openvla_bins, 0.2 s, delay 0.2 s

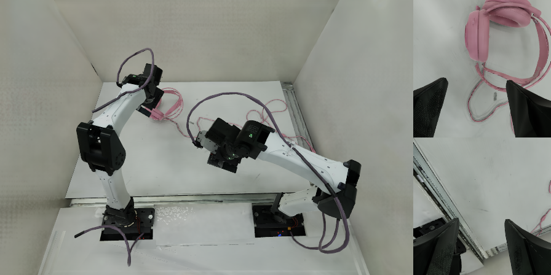R 86 75 702, -20 22 96, 31 -91 27, 59. L -247 -148 869, -38 0 93, 44 -88 18, 76. Camera 857, 0 -51 -86

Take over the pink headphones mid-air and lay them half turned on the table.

128 128 128 128 128 128 185 128 129 128 128 128 128 234
